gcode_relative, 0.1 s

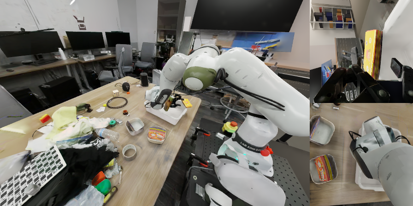R 412 -281 122, -76 -58 -30, 24 19 -95, 58. Camera 276 507 657, 37 -72 -59, -87 -48 3

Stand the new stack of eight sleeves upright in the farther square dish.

G91 G1 X-4.2 Y-3.5 Z-1.3 A0.0 B0.0 C0.0 S58.4
